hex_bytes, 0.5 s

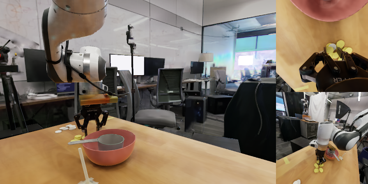R -194 261 645, -3 100 -1, -88 -3 -47, 40. Camera 285, 0 14 99, 100 2 0

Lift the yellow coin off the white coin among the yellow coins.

7FA7FD7FE80780F806882
